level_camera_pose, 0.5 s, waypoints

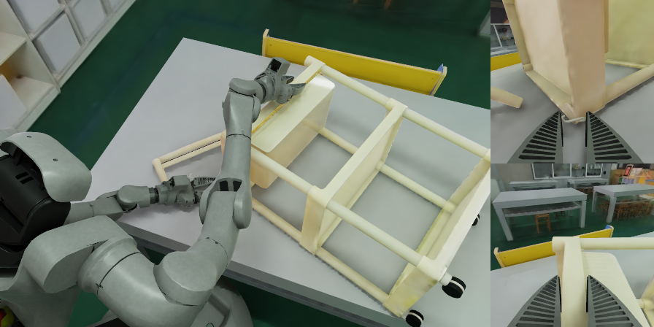R 168 905 937, 56 50 66, 76 0 -65, 40. L -92 1215 720, 90 31 32, 29 13 -95, 37. Camera 1243, 0 83 56, 100 0 0
R542726484556550566576500435040 L477804430590531532529513405037

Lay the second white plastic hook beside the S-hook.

R542726484556550566576500435000 L453799433574555538544502410032
